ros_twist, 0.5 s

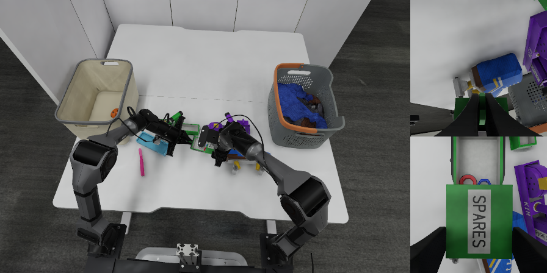R 326 -81 176, 30 11 -95, 94 -22 27, 64. L 368 41 124, 2 -72 -69, 94 -22 26, 5. Camera -98 -29 973, 51 1 -86, 5 -100 2

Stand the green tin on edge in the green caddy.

right_twist: {linear: {x: -0.001, y: 0.002, z: -0.009}, angular: {x: 0.00, y: 0.00, z: 0.00}}
right_gripper: {position: 0.053}
left_twist: {linear: {x: 0.001, y: 0.000, z: 0.000}, angular: {x: 0.00, y: 0.00, z: 0.00}}
left_gripper: {position: 0.000}
